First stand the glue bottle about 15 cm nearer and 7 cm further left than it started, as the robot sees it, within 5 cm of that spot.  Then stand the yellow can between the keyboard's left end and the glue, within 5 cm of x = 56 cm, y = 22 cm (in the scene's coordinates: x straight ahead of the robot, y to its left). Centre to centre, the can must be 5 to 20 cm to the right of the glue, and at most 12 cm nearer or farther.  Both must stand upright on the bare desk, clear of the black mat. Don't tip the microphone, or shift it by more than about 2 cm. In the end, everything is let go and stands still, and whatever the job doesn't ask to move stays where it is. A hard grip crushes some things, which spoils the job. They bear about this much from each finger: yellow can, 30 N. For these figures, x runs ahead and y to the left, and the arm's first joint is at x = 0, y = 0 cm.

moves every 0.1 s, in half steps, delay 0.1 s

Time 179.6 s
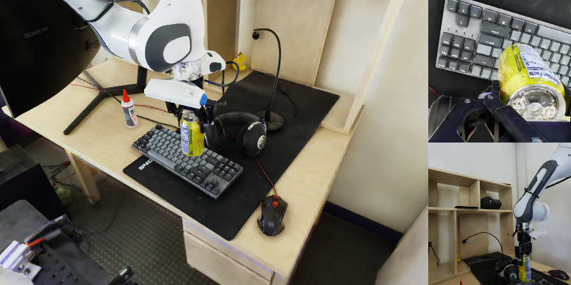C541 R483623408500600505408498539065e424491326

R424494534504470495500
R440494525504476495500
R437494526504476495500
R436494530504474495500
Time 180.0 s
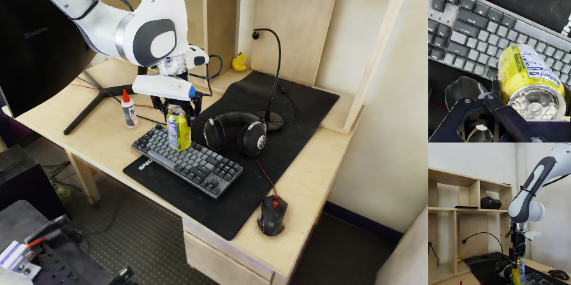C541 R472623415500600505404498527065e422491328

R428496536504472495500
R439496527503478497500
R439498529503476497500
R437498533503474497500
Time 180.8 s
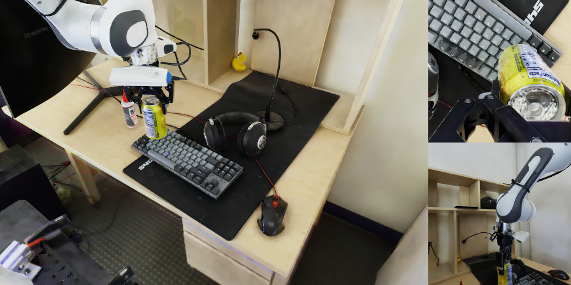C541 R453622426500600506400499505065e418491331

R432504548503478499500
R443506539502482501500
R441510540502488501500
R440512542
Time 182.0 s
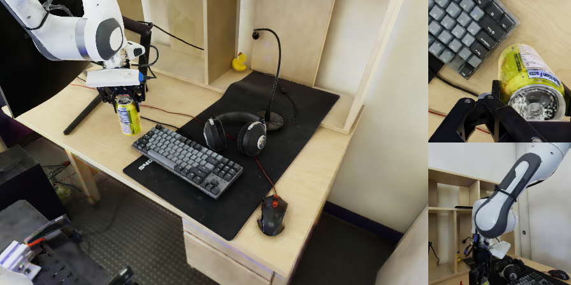C541 R429634442499600505400499494065e419498344

R502540507
R502524507
R502510507503502497523
R500504506503502497523
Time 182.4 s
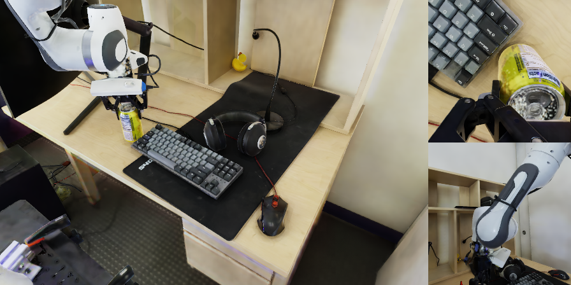C541 R430638443498600505400499494067e421501347

R499506504503500497521
R499506502503500499511
R499506502
R500504500
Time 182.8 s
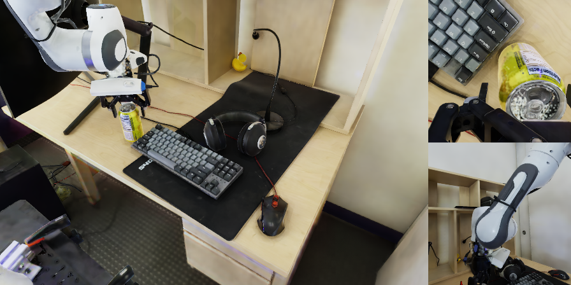C541 R429638443499600506400500494088e421501347

hold
hold
R499500496
R499500496
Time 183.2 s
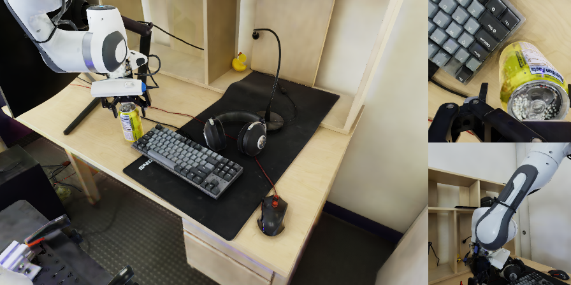C541 R430639443499600506400500494088e420500347

R499498496
R499498497
R497478490
R497458484
R496420482
R495388477
R495362473
R494348468
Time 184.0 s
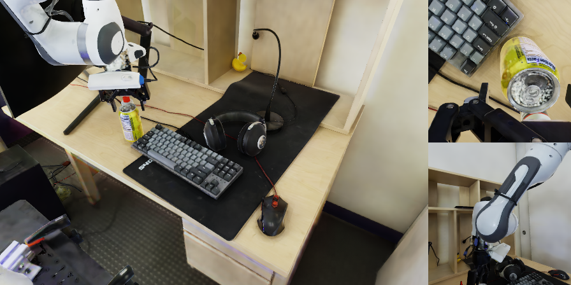C541 R430628444500600509400501496088e417496342

R493386468
R492430469495496502500
R491472471495496502500
R490496475494496504500
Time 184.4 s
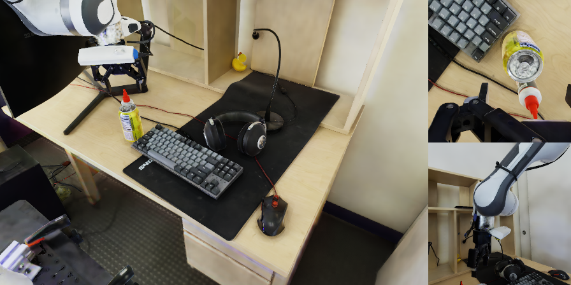C541 R430614442502600509400502496088e412491335

R490500480494496506500
R493496485496496505500
R495494490496496505500
R496492494
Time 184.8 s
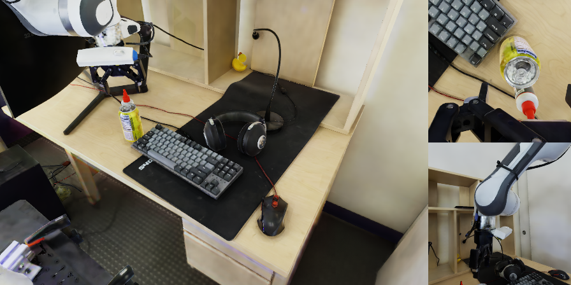C541 R430615441500600507400501495088e412490334

R497492497
R498494499
R499496502
hold
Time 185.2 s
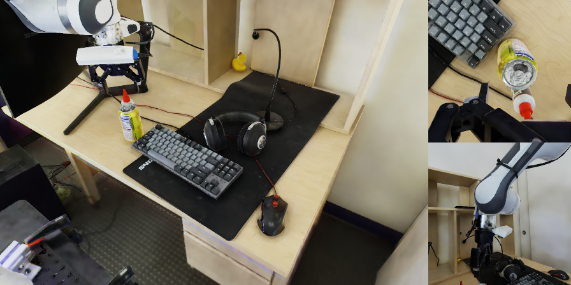C541 R429614440499600506400500494088e412490333

hold
hold
hold
hold
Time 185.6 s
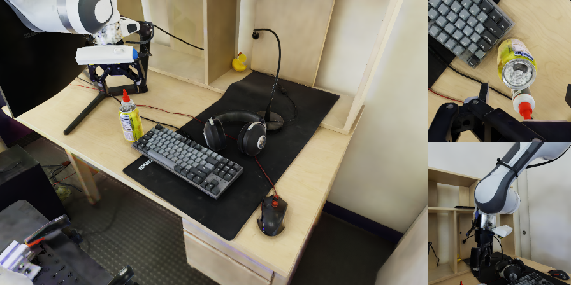C541 R429614440499600506400500494088e412490333

hold
hold
hold
hold
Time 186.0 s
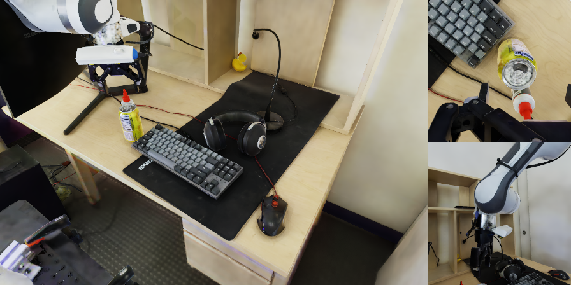C541 R429614440499600506400500494088e412490333

hold
hold
hold
hold
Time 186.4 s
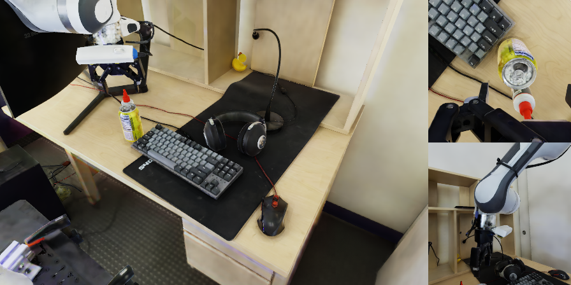C541 R429614440499600507400500494088e412490333

done
